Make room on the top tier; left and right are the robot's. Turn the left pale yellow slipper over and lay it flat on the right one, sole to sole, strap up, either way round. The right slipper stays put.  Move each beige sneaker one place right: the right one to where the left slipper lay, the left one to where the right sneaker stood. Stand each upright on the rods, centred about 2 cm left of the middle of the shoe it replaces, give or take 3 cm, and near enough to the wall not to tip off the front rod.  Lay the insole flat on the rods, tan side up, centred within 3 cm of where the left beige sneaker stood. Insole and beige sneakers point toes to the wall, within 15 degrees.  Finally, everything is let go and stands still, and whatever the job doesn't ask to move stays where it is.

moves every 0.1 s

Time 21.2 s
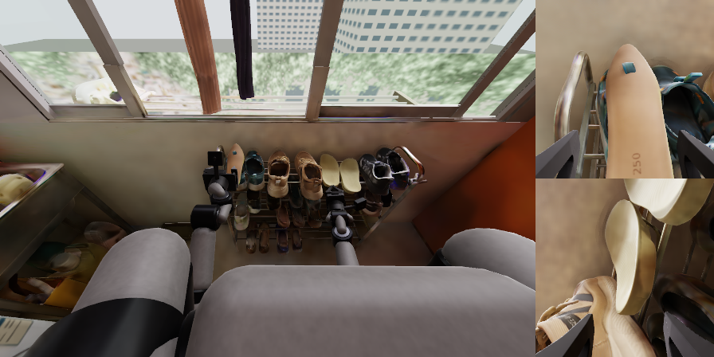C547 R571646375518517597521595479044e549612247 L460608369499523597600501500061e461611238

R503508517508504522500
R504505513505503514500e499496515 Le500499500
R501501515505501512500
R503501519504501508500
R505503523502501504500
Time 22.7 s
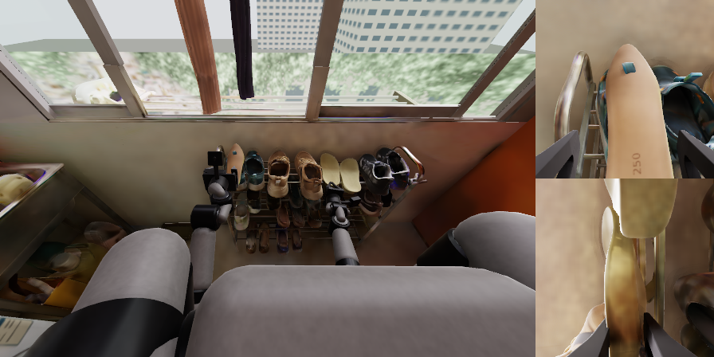C547 R574650387519514597497599486018e550609261 L460608369499523597600501500061e461611238

R501497500
R500497500
R500498500
R500498500
R500498500
hold
hold
R500498500
hold
hold
hold
hold
hold
hold
hold
R500498501
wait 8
R499492500501497500490
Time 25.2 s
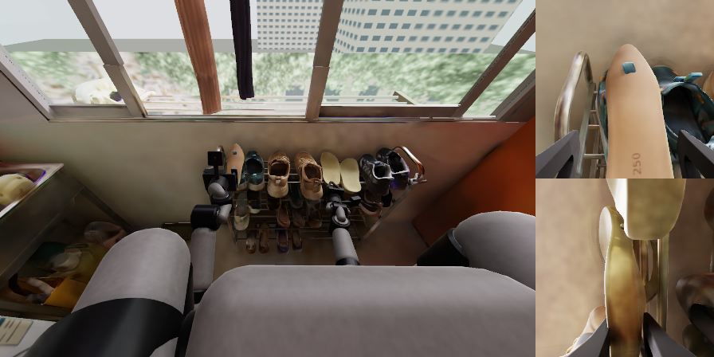C547 R573649387518513598498599487018e550609261 L460608369499523597600501500061e461611238

R498486499502494500490
R501471496505496494490
R502462493506499489490
R503468491502499478490
R507481490497500470490
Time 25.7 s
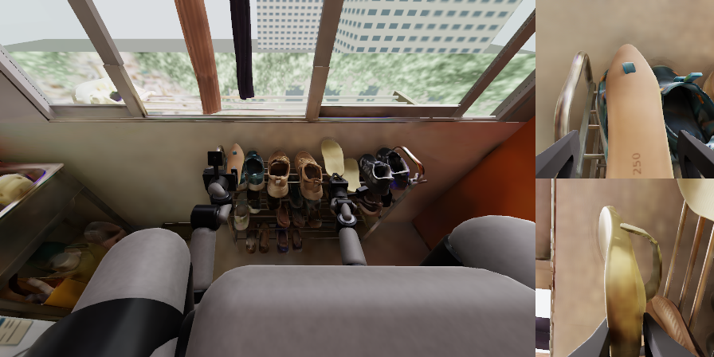C547 R574634386513502599520598496018e554610255 L460608369499523597600501500061e461611238

R515491488493502461490
R516493488491503456490
R515492490491503452490
R516490490492503451490
R517489491492502452490e518496494
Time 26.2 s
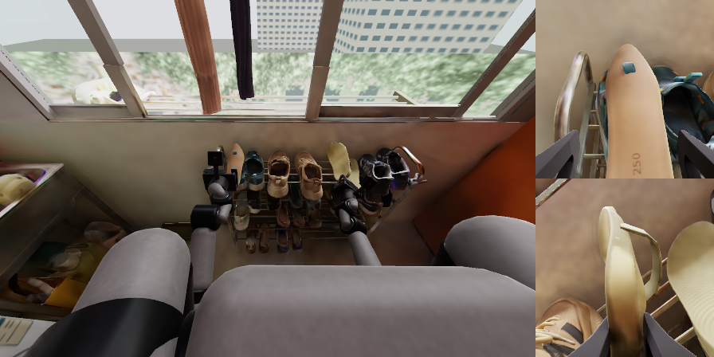C547 R582631381518503598585550483018e566610251 L460608369499523597600501500061e461611238

R517490492492502453490e512497494
R517493492492503455490
R518497492492503455490
R518496494492502453490e513495498
R515497496492502453490e507496499
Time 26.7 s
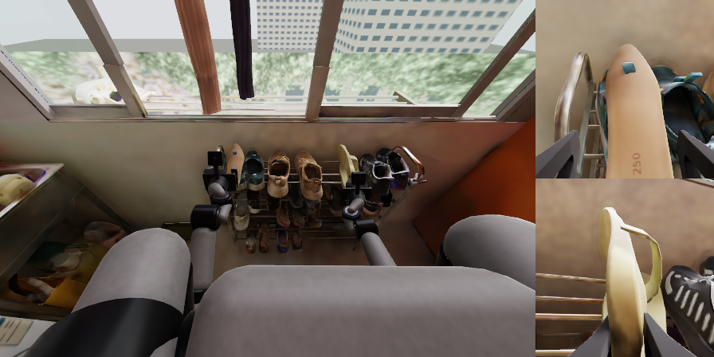C547 R589628379521501598593468481018e573608250 L460608369499523597600501500061e461611238

R516502495492503454490
R516504495491502453490
R515502498491501451490e513493503
R514500499492501451490e507495504
R513502499493502455490
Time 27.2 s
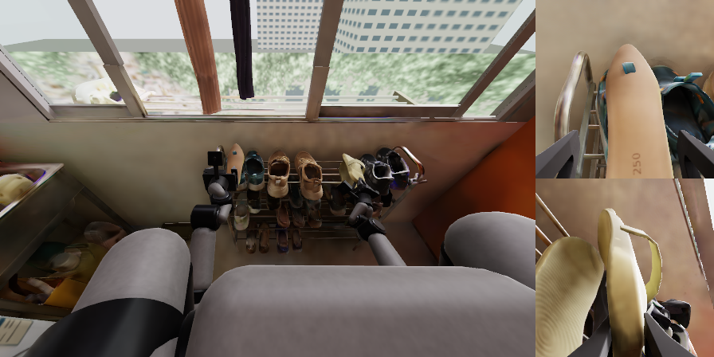C547 R597632377523500597536407492018e579606251 L460608369499523597600501500061e461611238

R512502499493501457490
R507499500496499469490
R504495500498499480490e496500500
R501495499500500491490e491503498
R499498499
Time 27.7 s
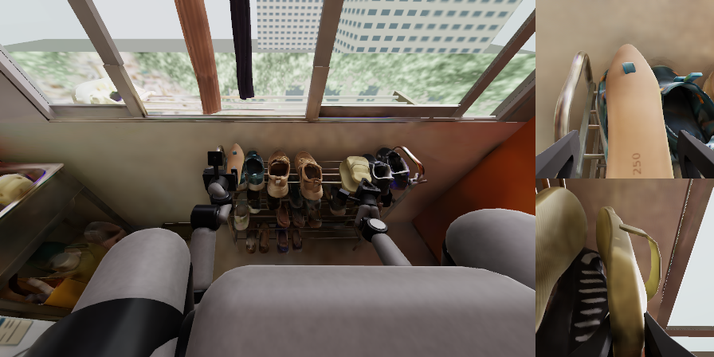C547 R601633377523498597495400499018e581604253 L460608369499523597600501500061e461611238

R496499499
R496498499
R496498499
R497498499
R497498500
